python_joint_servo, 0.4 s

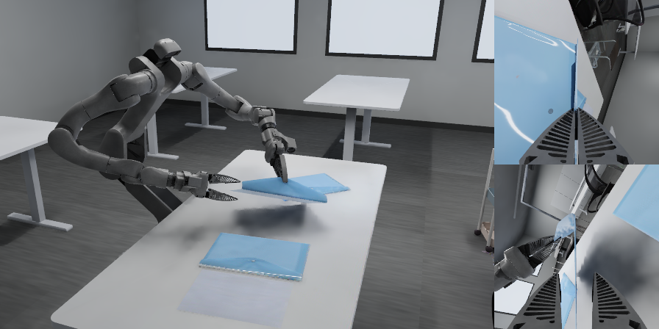R joints -111 -34 5 -136 84 -3 7, 373 -135 130, 86 46 -23, 2 -47 -88, 60. L joints 18 46 49 -119 -151 -5 43, 555 -82 178, 47 -69 -55, 42 -37 83, 1. Camera 982 -1666 838, -32 88 -34, 94 34 0
right.servo_j([-1.941, -0.598, 0.086, -2.365, 1.470, -0.059, 0.126])
right.gripper.move(0.060)
left.servo_j([0.319, 0.809, 0.862, -2.071, -2.627, -0.081, 0.751])
left.gripper.move(0.001)

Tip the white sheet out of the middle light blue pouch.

right.servo_j([-1.918, -0.600, 0.075, -2.356, 1.481, -0.068, 0.113])
left.servo_j([0.317, 0.812, 0.866, -2.073, -2.628, -0.083, 0.749])
left.gripper.move(0.000)
